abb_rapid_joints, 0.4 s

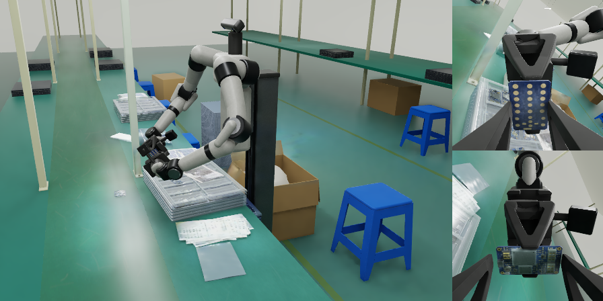R joints -14 44 -48 -86 -39 -57 5, 382 -7 219, 11 99 -5, 58 -2 82, 66. L joints -12 47 -45 -92 53 1 -71, 388 13 219, -12 -99 5, -81 13 57, 33. Torso joints 680. Base. Camera 649 1680 853, -31 -89 -34, -95 33 0
T_ROB_R: MoveAbsJ [-14.0,43.7,-47.8,-86.3,-38.7,-57.2,5.2], vmax, fine, tool0;
T_ROB_R: g_MoveTo 65.6;
T_ROB_L: MoveAbsJ [-12.3,46.6,-44.8,-91.9,53.0,1.1,-70.7], vmax, fine, tool0;
T_ROB_L: g_MoveTo 33.2;
Set_torso [680.0];
Set_base [0.0,0.0,0.0];

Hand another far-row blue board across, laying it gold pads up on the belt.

T_ROB_R: MoveAbsJ [-14.0,43.6,-47.5,-86.3,-38.7,-57.2,5.7], vmax, fine, tool0;
T_ROB_R: g_MoveTo 64.6;
T_ROB_L: MoveAbsJ [-12.3,46.6,-44.7,-91.8,53.0,1.1,-70.9], vmax, fine, tool0;
T_ROB_L: g_MoveTo 28.7;
Set_base [-0.1,-0.2,0.0];
